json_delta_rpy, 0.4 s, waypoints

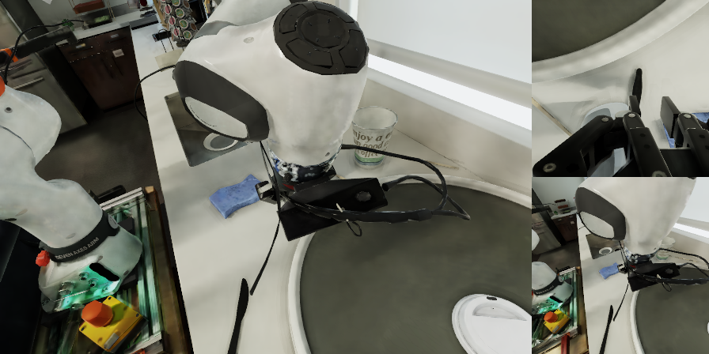R 411 -171 45, 4 41 -91, -99 14 1, 26. Camera 283 -482 415, 20 71 -67, 89 -41 -18

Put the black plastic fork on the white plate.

{"arm": {"position": {"x": 4.2, "y": 1.1, "z": -41.6}, "rotation": {"roll": -0.5, "pitch": -0.5, "yaw": -0.1}, "grip": 0.29}}
